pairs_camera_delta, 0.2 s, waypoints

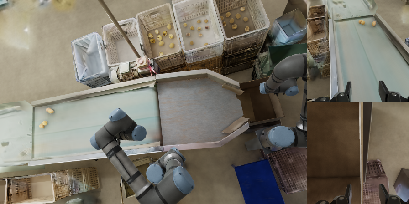R 985 -64 1694, 30 47 83, 95 -22 -22, 44. L -242 184 1306, -57 10 82, 12 -97 21, 45. Camera 1607, -27 -23 -94

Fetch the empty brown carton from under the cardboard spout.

R: position x=+12 y=+11 z=+50 rotation rx=-0.1 ry=-0.1 rz=-0.5 grip=-1 | L: position x=+0 y=+0 z=+0 rotation rx=-0.1 ry=+0.0 rz=+0.0 grip=-1
